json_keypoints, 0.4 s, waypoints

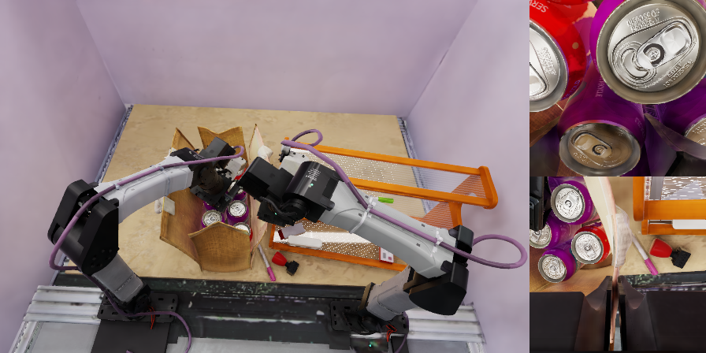R 180 -30 245, 52 11 -85, -15 -96 -22, 4. L 285 132 91, 29 -12 -95, -53 -85 -5, 66. Camera -127 -15 860, 55 0 -83, 4 -100 2
{"right": {"points": [117.5, -42.5, 346.6, 181.8, -18.0, 247.6, 178.2, -41.1, 242.4]}, "left": {"points": [250.0, 146.2, 204.6, 261.8, 95.5, 88.2, 307.3, 168.6, 92.9]}}

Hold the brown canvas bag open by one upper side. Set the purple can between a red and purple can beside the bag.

{"right": {"points": [118.5, -42.3, 347.2, 181.4, -19.2, 247.2, 178.4, -39.3, 242.8]}, "left": {"points": [251.6, 149.0, 283.1, 266.2, 105.5, 166.9, 302.6, 165.0, 170.2]}}
